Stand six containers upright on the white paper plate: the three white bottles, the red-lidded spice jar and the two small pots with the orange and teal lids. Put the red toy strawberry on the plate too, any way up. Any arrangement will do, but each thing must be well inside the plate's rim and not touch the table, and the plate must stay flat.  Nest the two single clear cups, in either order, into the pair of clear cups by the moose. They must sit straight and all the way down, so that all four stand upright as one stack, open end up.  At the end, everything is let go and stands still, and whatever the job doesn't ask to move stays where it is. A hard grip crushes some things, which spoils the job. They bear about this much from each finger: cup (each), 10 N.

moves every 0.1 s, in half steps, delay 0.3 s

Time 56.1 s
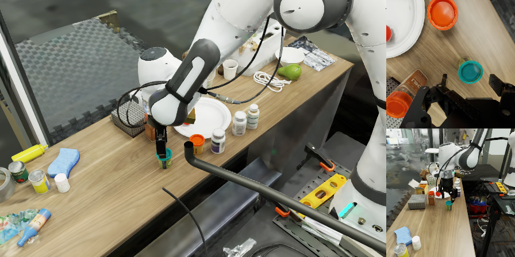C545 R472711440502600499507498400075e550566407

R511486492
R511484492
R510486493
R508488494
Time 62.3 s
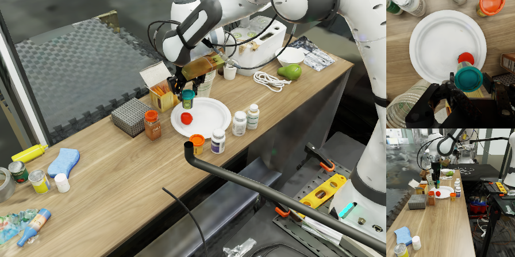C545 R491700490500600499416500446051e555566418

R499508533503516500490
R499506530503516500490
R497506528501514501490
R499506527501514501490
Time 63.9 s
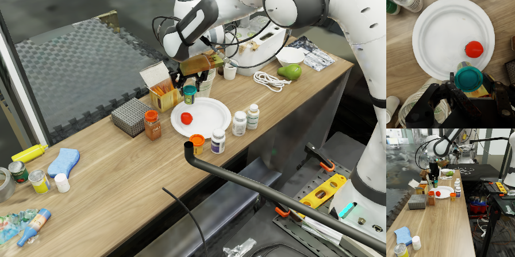C545 R492702499500600500408500460051e553571421

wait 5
R494518506
R487538510
R487562510
R489580508
R496580504
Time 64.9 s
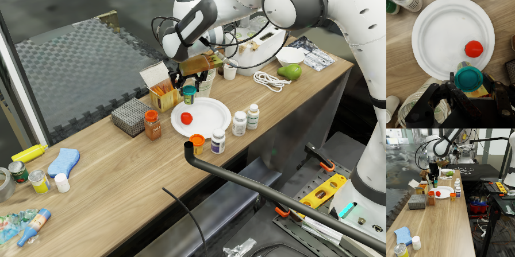C545 R492702499500600500408500461051e552572421

R500572500
R499548501
R496524504501498504490
R493506507501498507490
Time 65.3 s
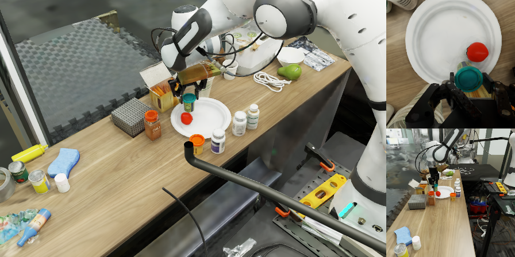C545 R492712498502600499408502461051e549577423

R489498508501498507490
R490498507501498507490
R492500506500496506490
R496500504501496504514
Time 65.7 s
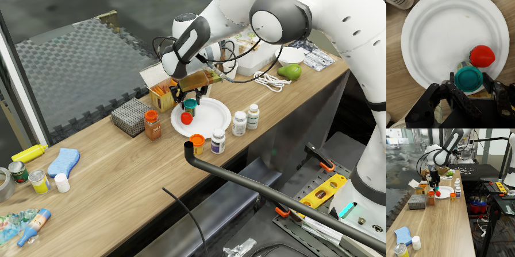C545 R492717498503600499408502462051e548580424

R499500501500496503514
R500500500501498501514
R501500499500498500508
hold
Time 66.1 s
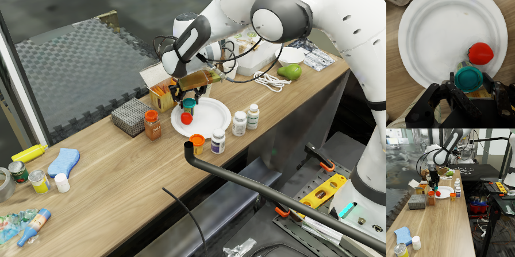C545 R491717499501600499408500461053e548580425

R503500497
R503500497
R503500497
R503500497
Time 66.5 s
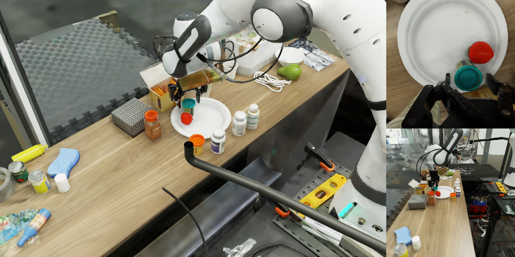C545 R491717499500600500408500460065e549580425

R503500497
R503500497
R503478497
R504458496
R507444473500492500500
R514436449499482499500
R521446422500474497510
R527460405499468496510
R528476398501466496508
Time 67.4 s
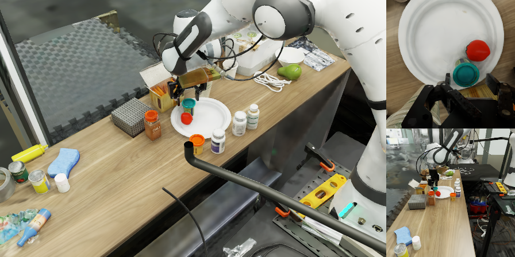C545 R490713499499600500409499459065e550577424

R530488400503464497500
R531492401503464497500
R531494404503464500500
R530492408503464500500
